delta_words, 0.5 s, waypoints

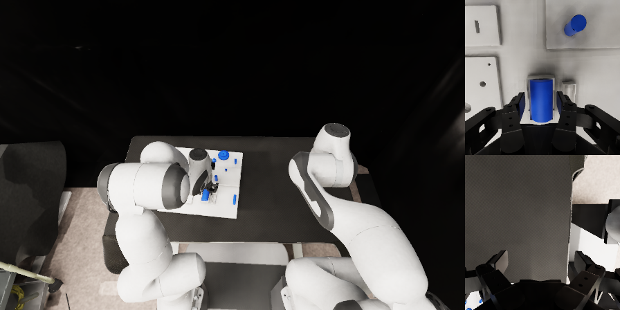R 293 894 474, -1 100 -3, -1 -3 -100, 85. L -131 1155 586, 0 100 1, 99 0 -10, 42. Camera 1202, 0 82 57, 100 0 0

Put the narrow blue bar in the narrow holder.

L right 10 up 20 near 5 tipaway 0 close 1
